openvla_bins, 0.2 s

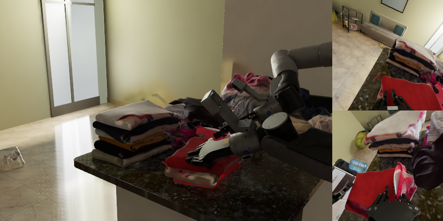R 166 81 1071, -89 46 8, 22 27 94, 14. L 68 126 896, -72 30 62, 39 -56 73, 13. Camera 443, 0 -97 -26

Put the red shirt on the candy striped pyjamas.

128 127 127 128 128 129 117 129 127 128 129 127 127 115
